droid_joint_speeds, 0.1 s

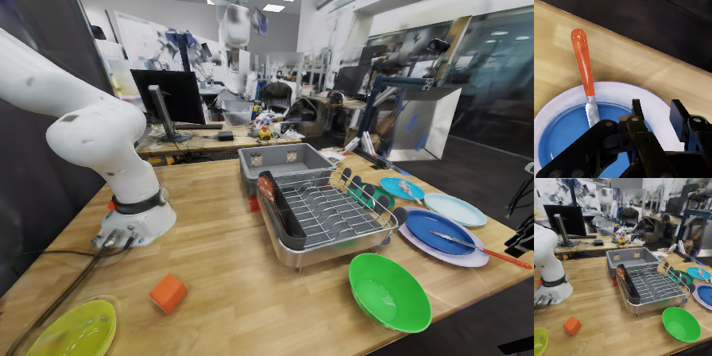R joints -5 10 -10 -159 27 166 -65, 340 -114 113, 0 8 -100, -37 93 8, 32. Camera 272 552 469, 80 -25 -55, -28 -96 2

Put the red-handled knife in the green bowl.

[-0.17, 0.11, 0.00, 0.06, -0.01, 0.11, -0.27, 0.65]
